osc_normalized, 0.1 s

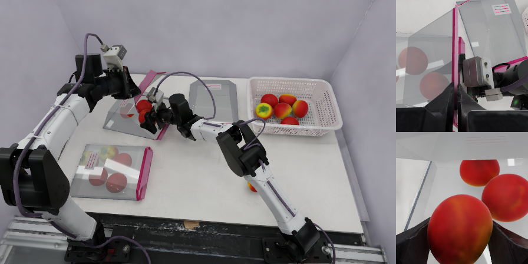R 474 208 68, 32 93 -19, 94 -33 -4, 64. L 465 202 242, 74 -45 -50, -34 -89 31, 3. Camera -129 -27 838, 57 3 -82, 1 -100 -3

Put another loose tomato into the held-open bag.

[0.000, -0.004, 0.001, 0.002, 0.001, 0.005, -0.81, 0.000, 0.000, 0.000, 0.000, 0.000, 0.000, 1.00]
